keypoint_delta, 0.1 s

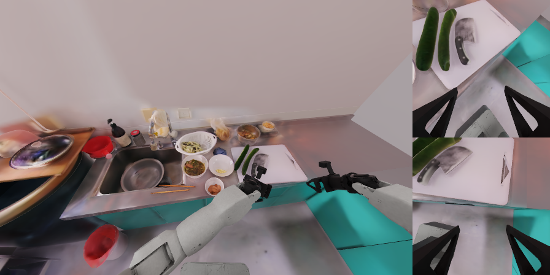R 594 647 325, -11 86 49, 98 0 22, 89. L 290 679 327, 51 73 46, 78 -16 -61, 89. Base. Camera 998, 0 69 72, 100 0 0

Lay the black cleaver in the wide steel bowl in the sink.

R500500500 L500500500 B510501498
